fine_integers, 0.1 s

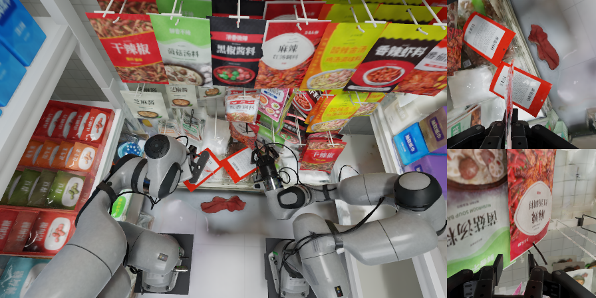R 478 -136 336, 94 29 18, -29 96 1, 36. L 327 161 411, 27 -13 -95, -87 40 -30, 6. Camera -37 23 1277, 45 1 -89, 4 -100 1
47784,-13642,33577,-1964,13825,2585,3634,32663,16064,41121,-15946,24914,-3826,634

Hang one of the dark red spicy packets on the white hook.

48782,-13527,33025,-1800,13228,2335,3556,32667,16065,41114,-15944,24912,-3829,0
